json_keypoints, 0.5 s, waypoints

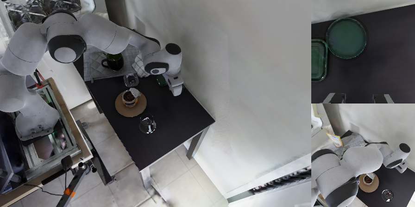R 656 -200 118, 0 2 -100, -17 -99 -2, 26. Camera 236 -742 1097, 26 43 -87, 85 -53 0
{"arm": {"points": [656.2, -202.6, 238.4, 660.1, -177.9, 118.8, 652.2, -223.1, 118.0]}}

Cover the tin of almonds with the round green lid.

{"arm": {"points": [705.7, -214.8, 197.1, 708.1, -191.5, 77.2, 702.2, -237.2, 77.0]}}
